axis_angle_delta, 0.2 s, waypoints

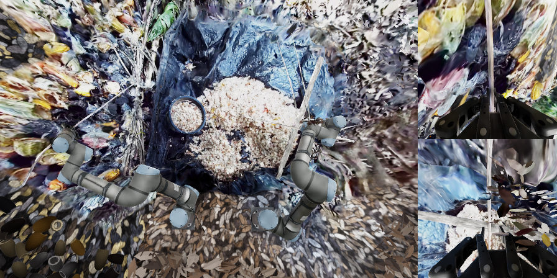R 639 -653 209, 19 21 -96, -97 19 -16, 40. L 532 948 528, 59 33 -74, 54 52 66, 12. Camera 13 5 1970, 30 5 -95, 2 -100 -5

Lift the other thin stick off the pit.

right position: 0.0 0.0 -0.1; rotation: 0.73 -0.16 0.66 0.1; gripper: 4.0
left position: -1.0 10.2 -1.1; rotation: -0.17 0.04 0.99 14.9; gripper: 0.0
